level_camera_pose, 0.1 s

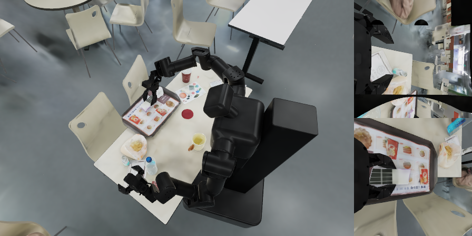R -213 1282 933, -26 89 -38, -82 0 57, 57. L -298 1198 352, -67 59 45, 54 -2 84, 108. Camera 1312, 0 85 53, 100 0 0
R447820483474589462418500557057 L425799338433559545554498584108

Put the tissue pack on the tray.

R447822483474589462418500557050
